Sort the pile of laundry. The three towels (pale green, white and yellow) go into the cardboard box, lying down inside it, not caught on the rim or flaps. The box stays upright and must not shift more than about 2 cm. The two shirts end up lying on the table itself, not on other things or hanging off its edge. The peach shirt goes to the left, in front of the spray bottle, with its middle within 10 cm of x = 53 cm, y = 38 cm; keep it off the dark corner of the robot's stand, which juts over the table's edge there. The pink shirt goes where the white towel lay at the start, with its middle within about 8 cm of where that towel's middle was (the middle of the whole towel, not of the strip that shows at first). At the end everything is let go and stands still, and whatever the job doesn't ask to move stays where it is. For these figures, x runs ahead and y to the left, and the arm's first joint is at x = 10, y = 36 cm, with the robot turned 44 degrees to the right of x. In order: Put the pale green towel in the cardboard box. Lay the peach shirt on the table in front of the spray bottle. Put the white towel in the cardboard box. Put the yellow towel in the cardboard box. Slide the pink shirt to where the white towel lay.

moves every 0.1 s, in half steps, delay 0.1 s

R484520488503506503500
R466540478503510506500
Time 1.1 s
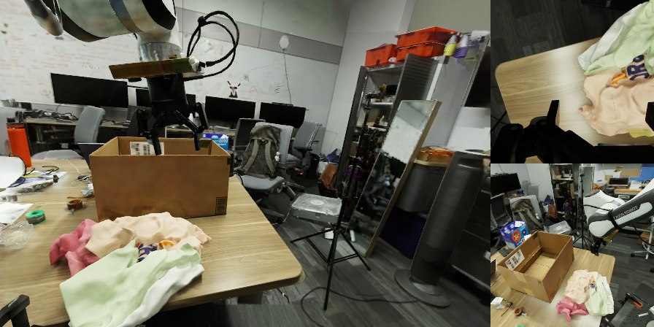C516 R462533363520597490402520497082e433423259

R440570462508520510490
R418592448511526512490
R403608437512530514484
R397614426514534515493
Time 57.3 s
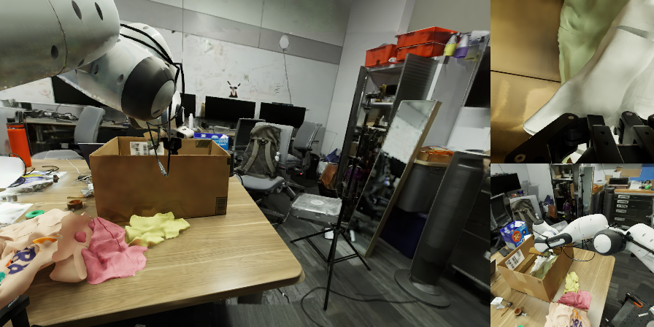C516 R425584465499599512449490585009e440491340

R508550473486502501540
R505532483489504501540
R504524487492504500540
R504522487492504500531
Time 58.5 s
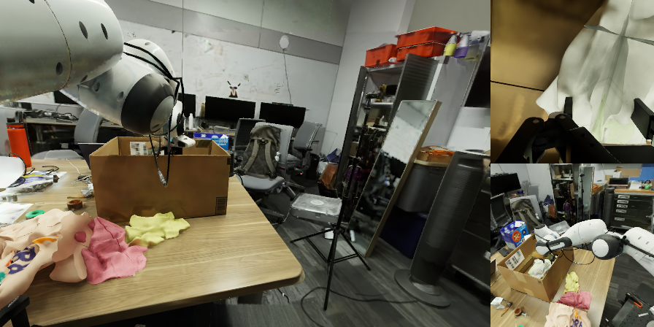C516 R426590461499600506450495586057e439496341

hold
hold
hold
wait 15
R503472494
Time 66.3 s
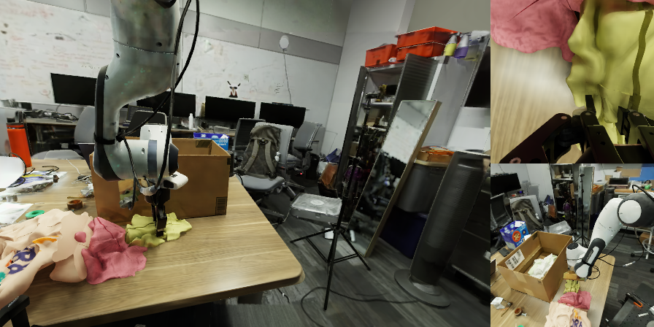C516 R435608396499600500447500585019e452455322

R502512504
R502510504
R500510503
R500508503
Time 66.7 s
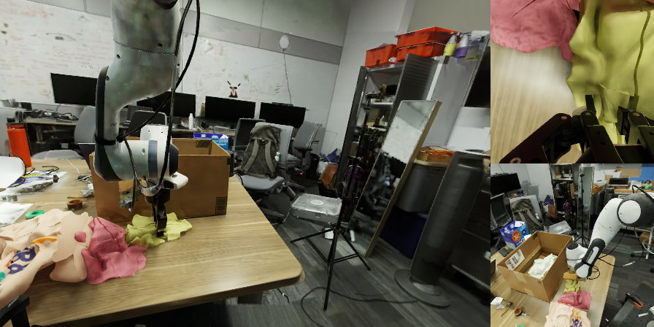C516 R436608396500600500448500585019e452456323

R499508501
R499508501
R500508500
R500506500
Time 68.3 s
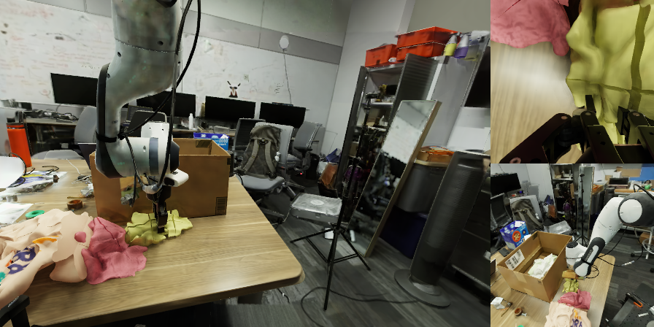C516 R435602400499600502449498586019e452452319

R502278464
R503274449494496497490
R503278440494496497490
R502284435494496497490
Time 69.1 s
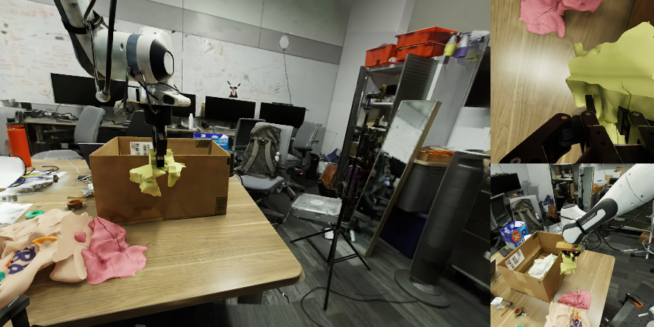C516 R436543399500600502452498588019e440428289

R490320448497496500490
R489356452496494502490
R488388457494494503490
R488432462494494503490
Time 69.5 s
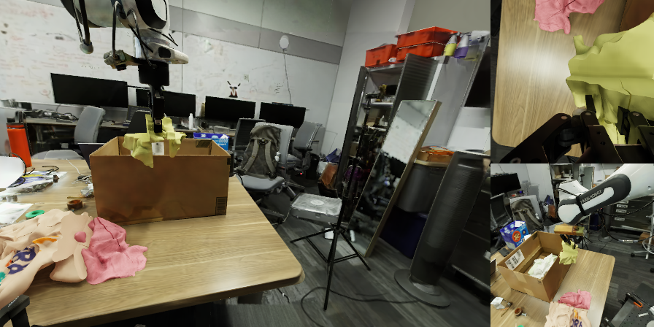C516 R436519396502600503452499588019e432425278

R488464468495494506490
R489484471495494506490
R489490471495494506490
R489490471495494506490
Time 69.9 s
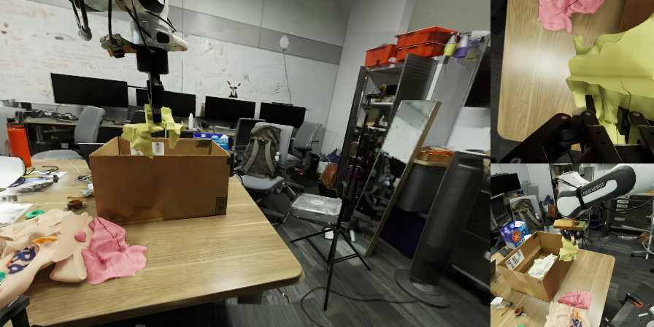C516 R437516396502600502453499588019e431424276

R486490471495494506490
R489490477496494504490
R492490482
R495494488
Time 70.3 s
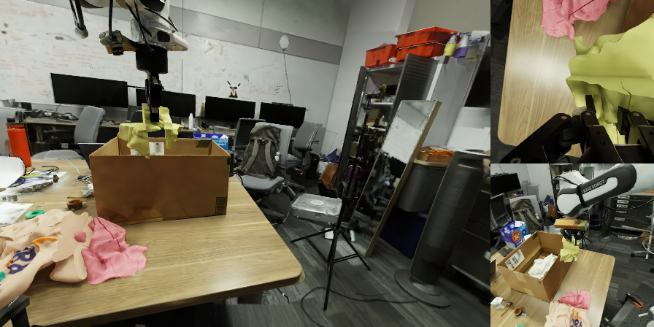C516 R435515393499600500451499587019e430424275

R497500492
R500504494
R503506497
R503504500
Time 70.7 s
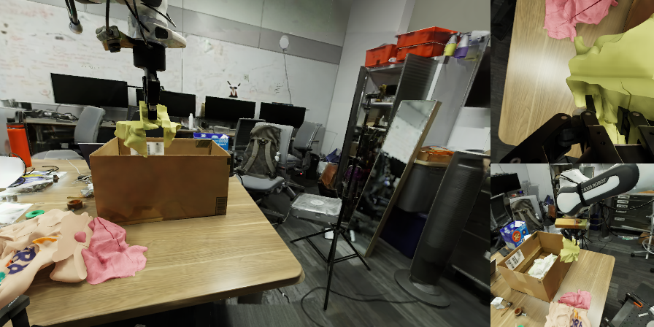C516 R435515392499600500450500587019e429424274

R502502504
R499500504
R499500504
R499500504
R499500504
R499500504
R499500504
R499500504
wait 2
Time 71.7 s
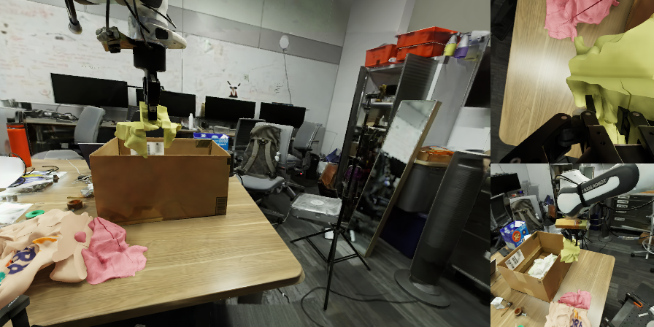C516 R435515392499600500450500587019e429424274

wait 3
R486498525503502500490
R473494551
R450488592507504501490
R434484627509506502490
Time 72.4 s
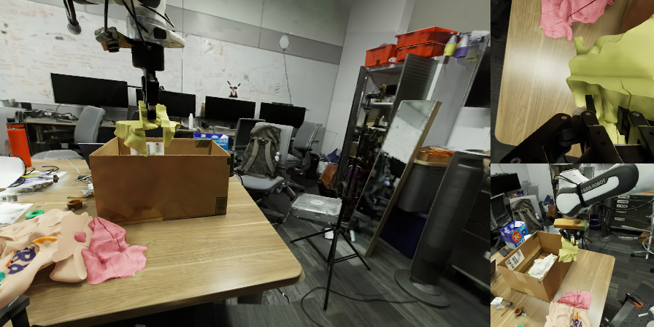C516 R432514396499600503450497586019e431424277

R426484654509508502490
R421486671507508504490
R420492681509510505490
R420496684507510507490
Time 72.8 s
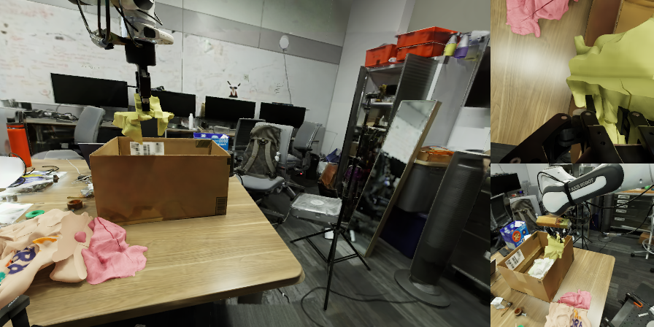C516 R419509416499599511451490587019e436429290

R423514681507512507490
R424528677506514505490
R431564666502514504490
R437594656500514503490
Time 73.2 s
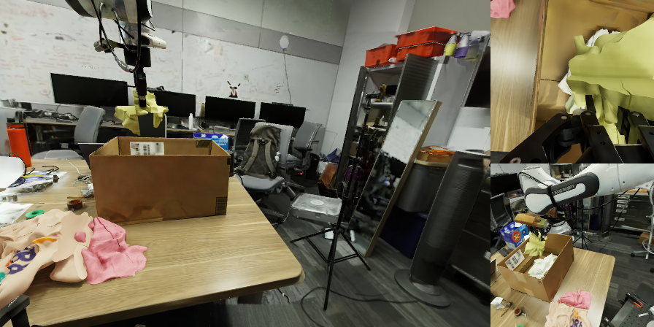C516 R407509436496598518453483587019e439439307

R452634631493512499490
R465662608487510496490
R481682577484508494490
R493692556484508494490
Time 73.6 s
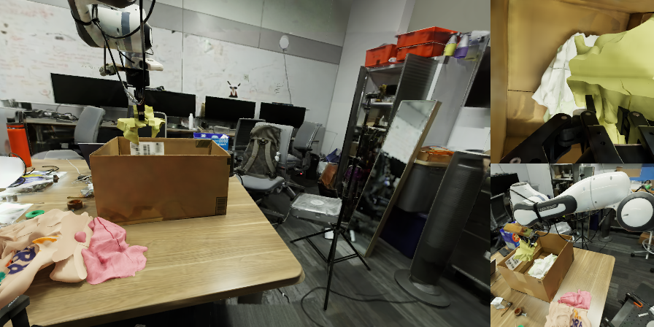C516 R397528454494599516455483588019e435458327

R503694535483508492490
R507692525485508492490
R511690521487506491490e459624549
R512690522490506491490
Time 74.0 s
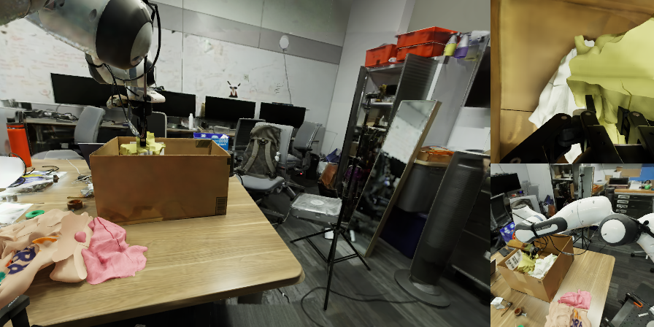C516 R397552457494599509456490589019e433472335

R537666531497504492490
R557642538503502494490
R590608546507500495490
R614582549510500495490
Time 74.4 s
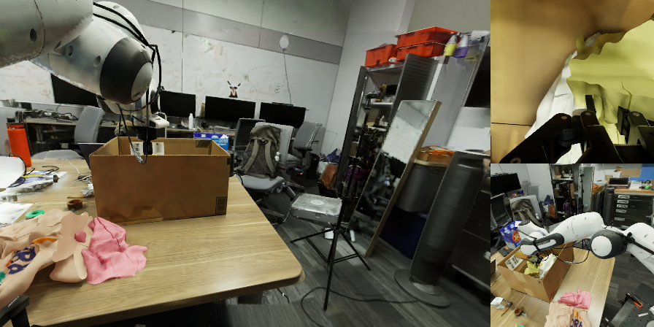C516 R402574460497600507458492590019e431485340

R624566550512500495490
R624562547515500495490
R603556539514498494490
R582554528511498494490
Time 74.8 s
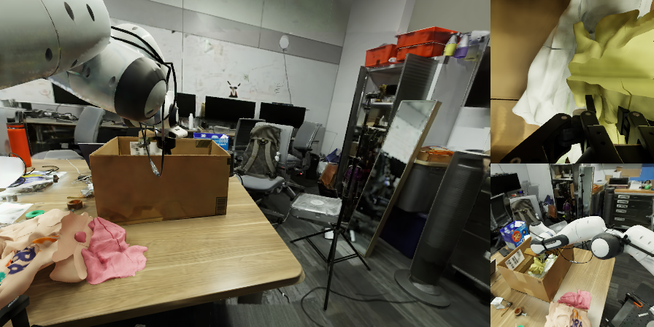C516 R419581467496599515459485590019e437492341

R548544516507498493539
R525536509502496491539
R509530502500496492539
R506528500498496490531
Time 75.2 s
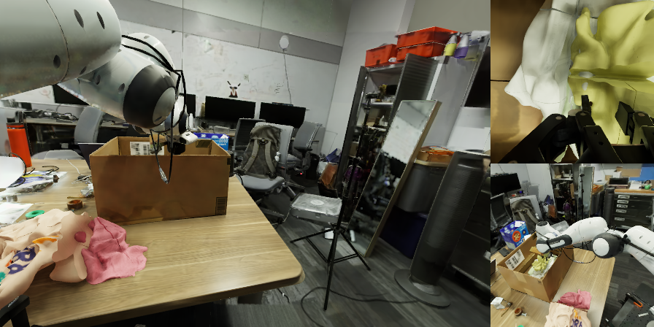C516 R427584470496598519460481590031e440494341

R504528498497498492522
R506530497497498492514
R506528497497498492505
R506520497497498494500
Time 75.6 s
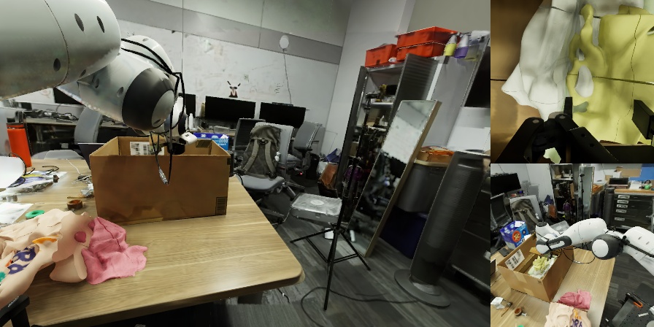C516 R427586471498598519458482589057e439496341

R506508497
R506498497
R506494497
R503494497
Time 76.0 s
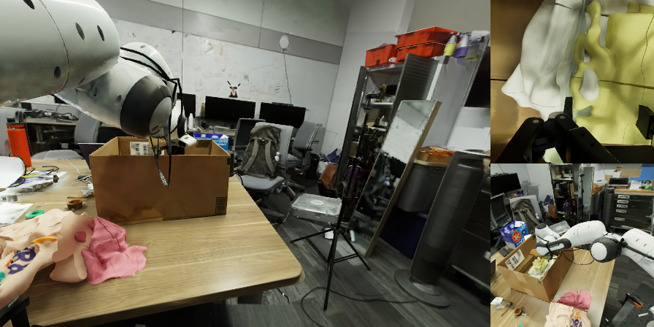C516 R427588471499598518458483589057e438498341

R500496497
R498498496
R498500496
R498500496
R497500497
R498500496
R498500496
R497500497
R497500497
R497500497
R497498497
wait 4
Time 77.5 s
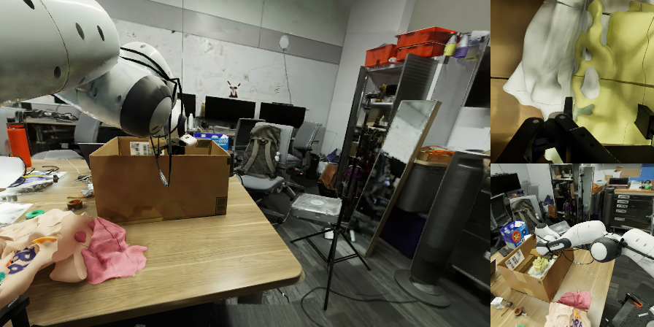C516 R428588470499598518457483589057e438498341

hold
hold
R498468493500506500500
R495440488499510501500
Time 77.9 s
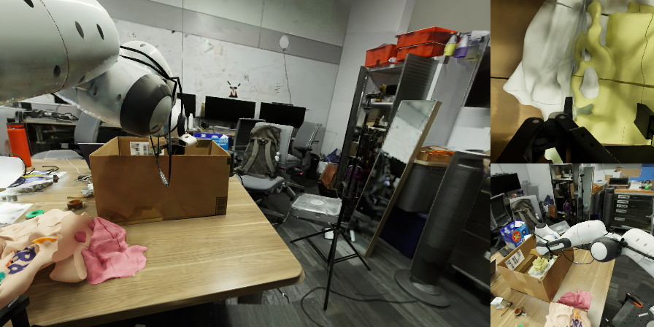C516 R427587470499598518457483589057e438496341

R492392479497518503500
R490354469494524503500
R488330454492528503500
R486322441492532503500
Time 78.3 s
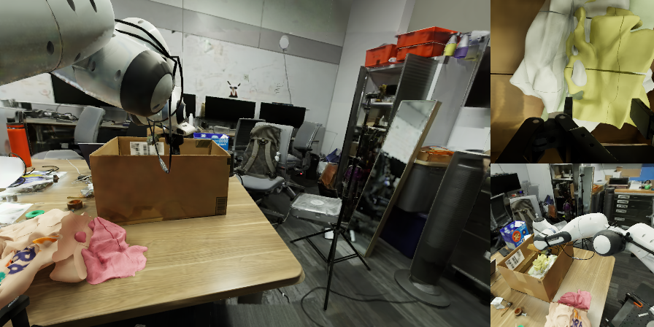C516 R426569469500598518464483592057e439484338

R484330416492534503500
R485344397492536503500
R484370365490538502500
R486392342490540502500
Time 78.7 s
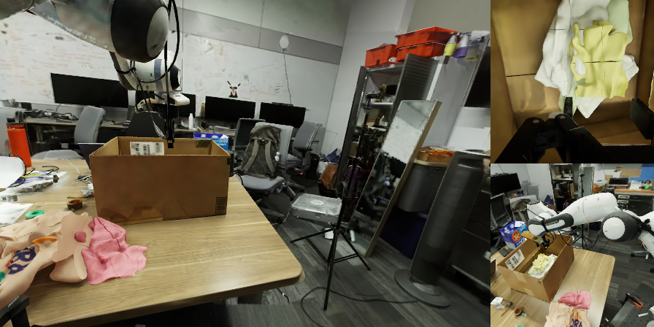C516 R422543459500599515478486597057e440464330

R486424318490538502500
R487448302492538503500
R488472295494536503500e477356334
R488486295499536501500e464372328
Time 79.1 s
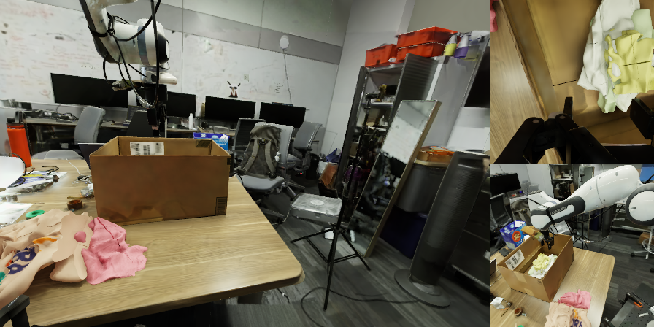C516 R419533437501600508492492599057e440445315

R488504298501536501500
R490510305503536500500
R490530316504536501500
R488546328504538501500
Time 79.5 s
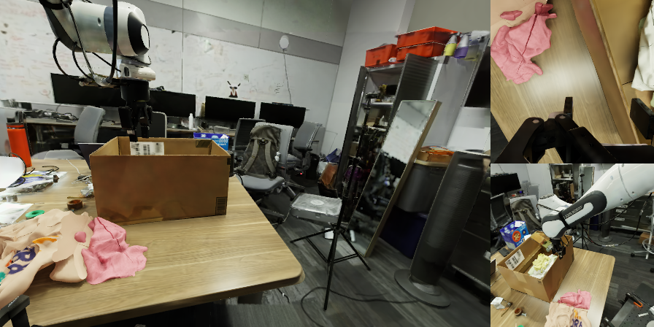C516 R416536403502600502509498600057e435430292

R484574354506538503500
R479596376506538503500
R474620409507536504492
R470636435507534504492
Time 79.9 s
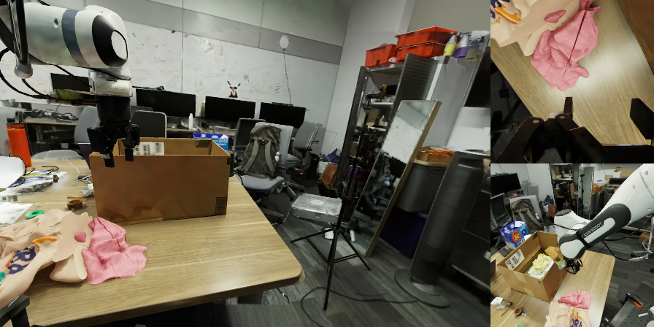C516 R416552378503600499527501596056e431425280

R467638465506530505491
R464636489506526505500
R464614513506520505500
R463594526506516505500
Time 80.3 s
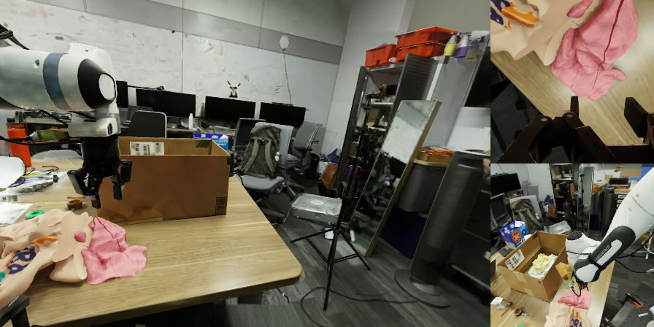C516 R415573367503600497540501592047e432427285

R470556540507510507500
R473526548509506505500
R474506552509504505500
R476494554510502504500
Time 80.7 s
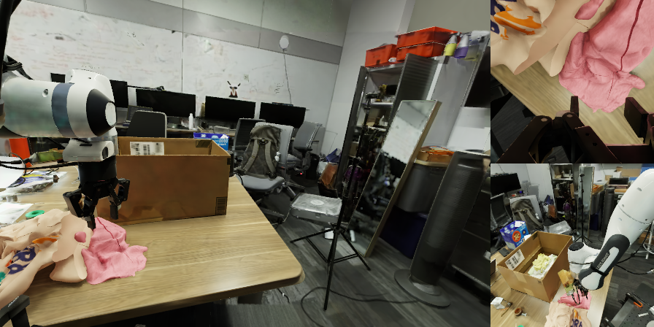C516 R414581365501600496544503590047e435429293

R476492554510502504500
R476492554510502504500
R480496546507500501500
R486500533
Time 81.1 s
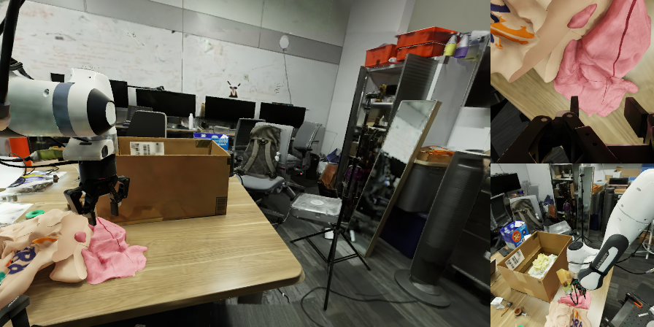C516 R412579369500600500544500590047e435430294

R494504519
R499504507
hold
hold
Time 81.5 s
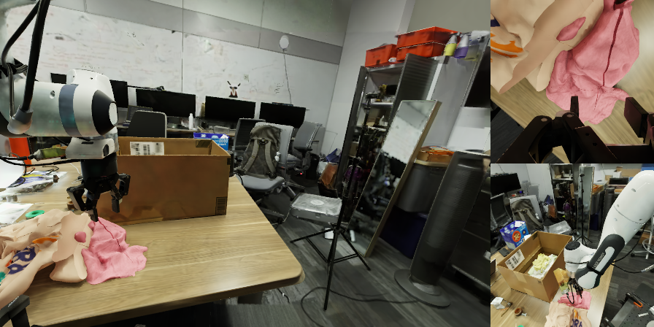C516 R411580372500600500544500590047e435431296

R501498496
R501496496
R501496496
R501496496
R501496496
R501496496
R501496496
R501496496
R503530497
R503562497
R503598497
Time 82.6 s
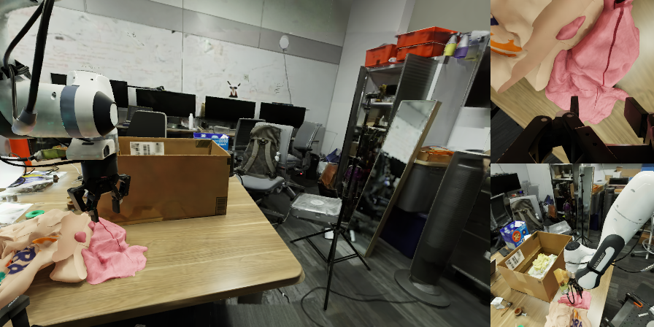C516 R412581372501600501543498590047e435432298

R500626500
R497632500
R496628507
R494612513
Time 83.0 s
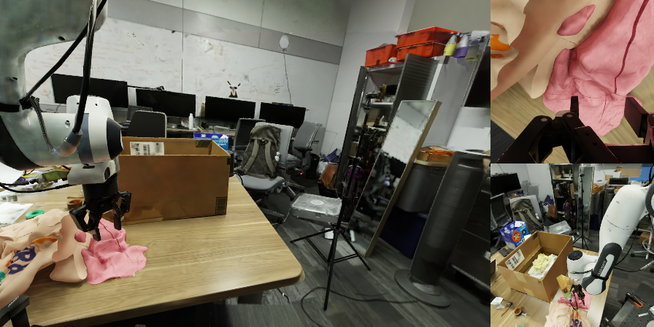C516 R412597370501600501543499590047e436438308

R495600517e469570582
R493572507499500501460e463550556
R490548496500500500460
R490528496500500500460
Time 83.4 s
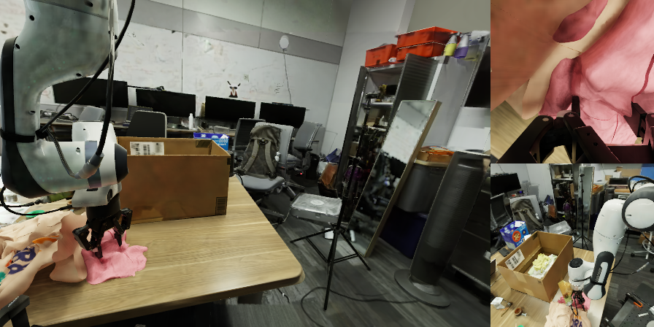C516 R412606370500600501544499590040e433445316

R496516499500500500464
R501512501499502501473
R504512501499502501482
R506512500499502501486
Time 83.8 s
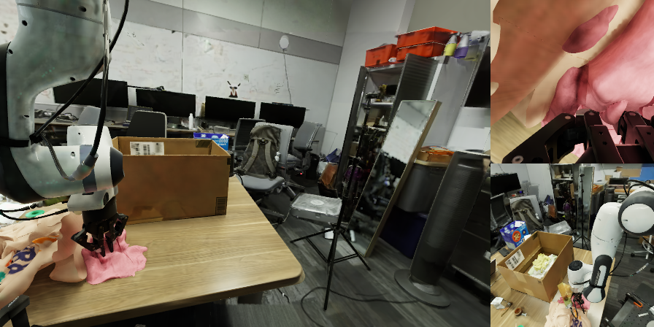C516 R410608369500600501543499590013e431446317

R506512500499502501486
R503512500499500501486
R501510499
R500508500
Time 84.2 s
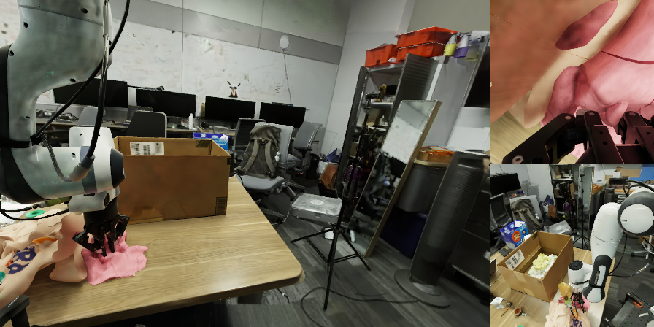C516 R411609369500600501544499590013e431446318

R500504503
hold
hold
hold
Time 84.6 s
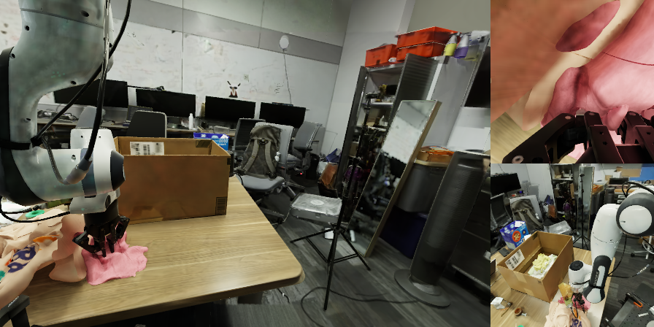C516 R411609369500600501544500590013e431447318

hold
R526480501499490499490
R550462502499478499490
R599454506499466499490
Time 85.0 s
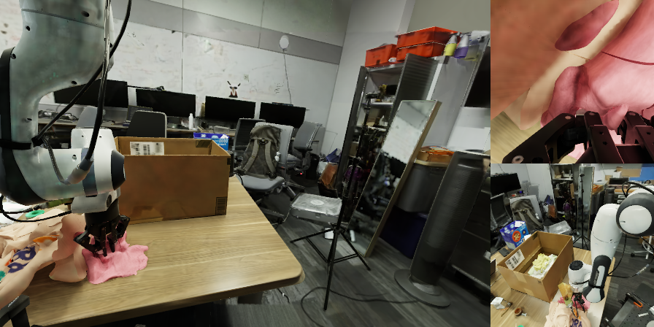C516 R412609370499600501540499592013e433447318

R641448508499458499490
R657460502499454499490
R658474492499452499490
R630492475497456497490
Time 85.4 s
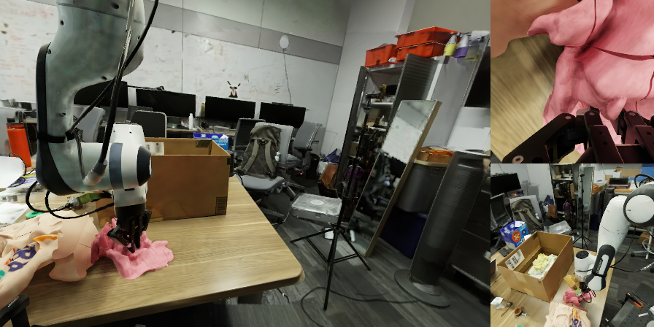C516 R433605374499600502520499598013e444445315

R606504466497460497490
R576512461497466497490
R557520460496470499490
R534516468497478500490
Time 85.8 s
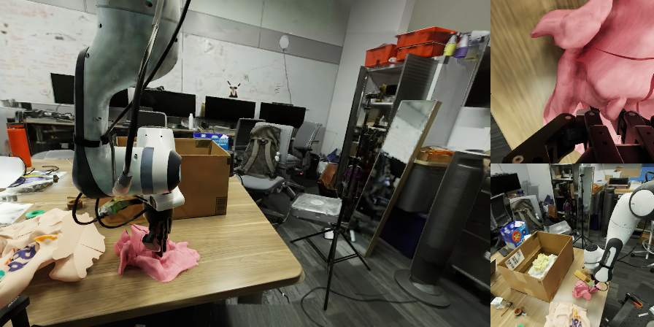C516 R447606371500600501504499600013e452445313

R517510478500486500490
R505504486500492500490e503498497
R501498490
R500496492
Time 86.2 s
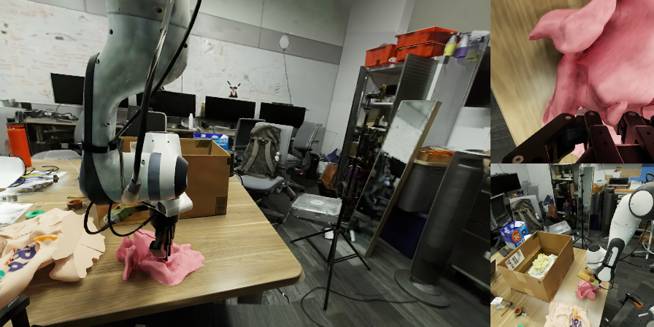C516 R451608369500600500497500600013e455446313

R500496492
R500496492
R500496492
R501496493
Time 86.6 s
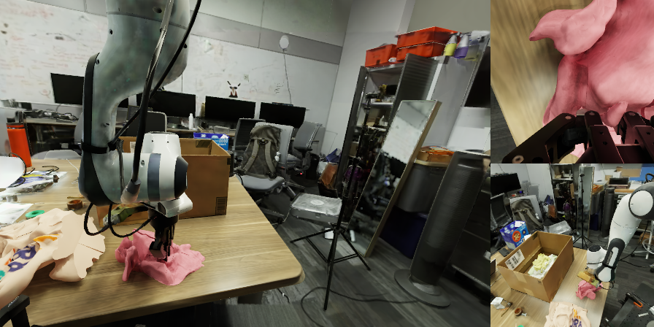C516 R450609368499600500497500600013e455446313

R501494496
R501494499
R503494500
R503494500
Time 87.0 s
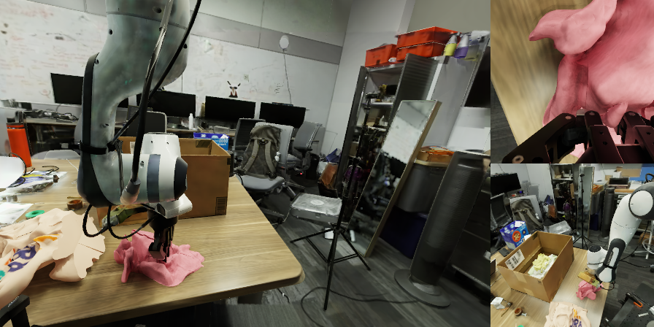C516 R450609368499600500496500600013e455446313

R503494500
R501496499
hold
hold
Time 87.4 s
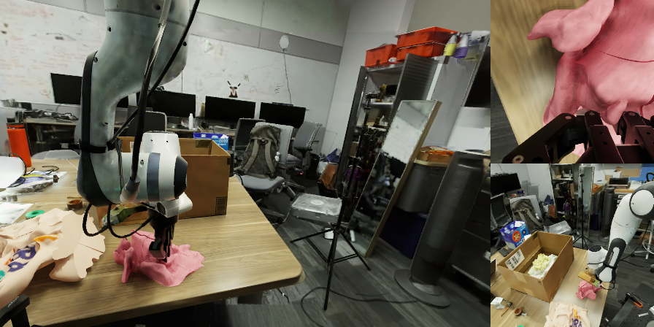C516 R451608368500600500496500600013e455446313

hold
R500502500500502500540
R500502500500502500540
R500502500500502500540
